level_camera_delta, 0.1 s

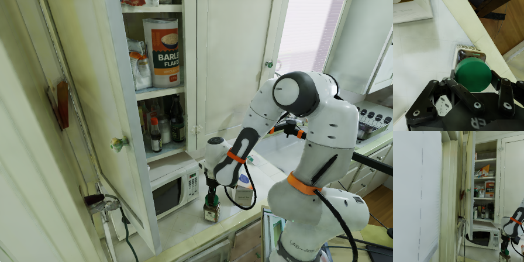R 77 811 694, -1 100 -3, -20 -3 -98, 66. Camera 940, 0 51 86, 100 0 0

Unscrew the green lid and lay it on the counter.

R504485497504499499460
